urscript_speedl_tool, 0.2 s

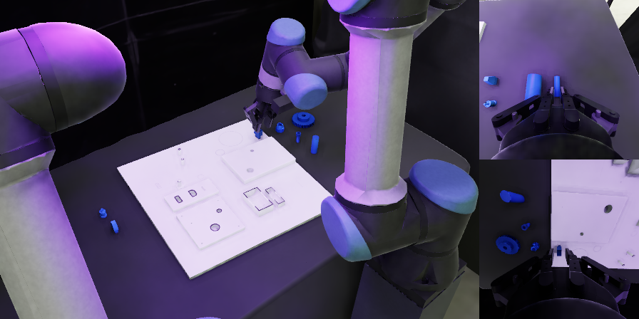R 57 771 1038, -14 97 20, -82 0 -58, 27. L -425 806 683, 26 88 -41, -85 0 -53, 13. Camera 835, 0 65 76, 100 0 0

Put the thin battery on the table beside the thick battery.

speedl(in_tool([0.000, 0.000, 0.000, 0.00, 0.00, 0.00]), a=5) # right
rq_move(174) # right
speedl(in_tool([-0.004, 0.001, 0.012, 0.00, 0.00, 0.00]), a=5) # left
rq_move(255) # left
